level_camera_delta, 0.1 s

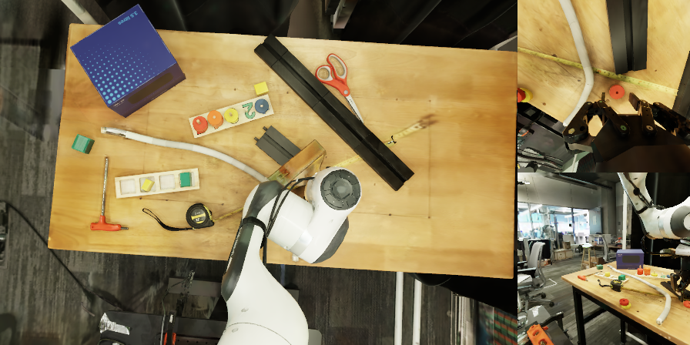R 141 995 9, 1 100 -1, 78 0 63, 54. Camera 1023, 0 100 7, 100 0 0

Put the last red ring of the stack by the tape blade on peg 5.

R498503503501502502501
